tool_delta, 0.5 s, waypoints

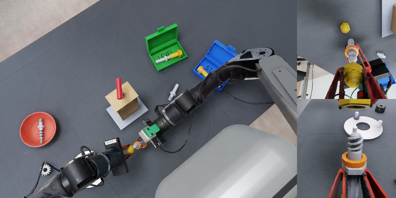R -30 828 69, -71 43 -55, -61 0 79, 13. L -64 754 41, 42 86 30, -29 -19 94, 24. Camera 919, 0 96 28, 100 0 0

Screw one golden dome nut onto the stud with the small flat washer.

R500500500500500500487 L499500507500500500485
